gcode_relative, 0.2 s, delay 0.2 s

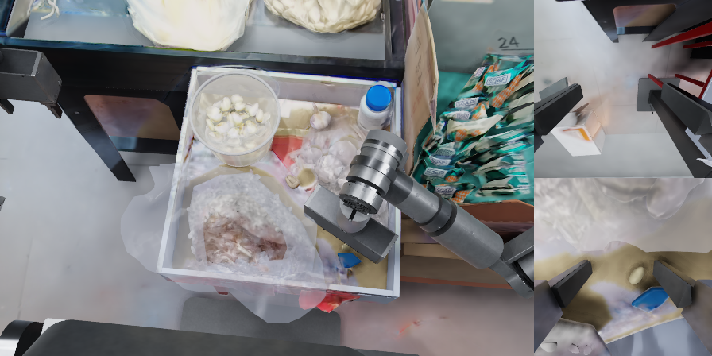R 306 -151 15, 8 -6 -100, -51 -86 1, 64. L 452 425 148, 0 1 -100, 0 -100 -1, 80. Camera 66 -29 943, 35 3 -94, 9 -100 0

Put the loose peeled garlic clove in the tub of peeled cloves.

T1 G91 G1 X-0.2 Y4.8 Z-2.0 A-0.1 B0.1 C-0.2 S64.0
